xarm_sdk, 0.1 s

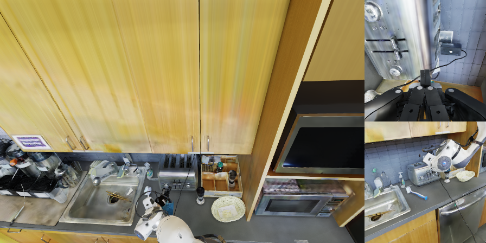R 625 232 235, 91 -31 -27, 25 -9 96, 0. Camera -2 37 1286, 79 9 -61, 6 -100 -7
arm.set_servo_cartesian([624.7, 231.8, 235.4, 105.5, -0.5, 71.0])
arm.set_gripper_position(0)

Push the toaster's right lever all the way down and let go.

arm.set_servo_cartesian([606.9, 225.4, 247.1, 105.2, -0.2, 71.0])
